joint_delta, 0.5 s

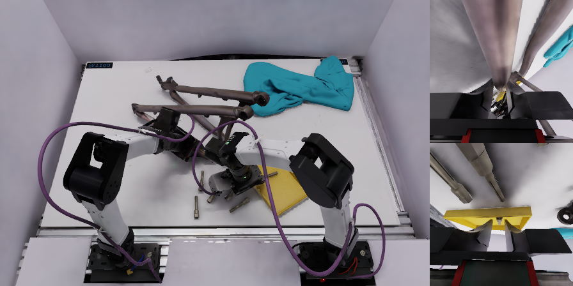R joints 53 114 76 -61 11 -58, 235 -98 29, 7 -24 -97, 92 38 -3, 31. L joints -21 103 53 -11 16 -75, 337 91 30, 35 -43 -83, 66 -52 55, 30. Camera -176 24 953, 51 1 -86, 0 -100 -2

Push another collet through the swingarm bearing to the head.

R582449560431492408511 L500500500500500500470
